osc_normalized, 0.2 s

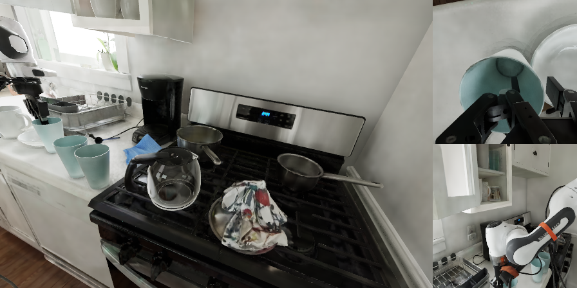R 406 329 113, -1 -12 -99, -2 99 -12, 38. Camera 149 -575 423, 81 40 -44, 49 -87 11

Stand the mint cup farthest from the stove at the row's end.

[0.000, 0.001, -0.002, 0.000, 0.003, 0.003, 0.42]
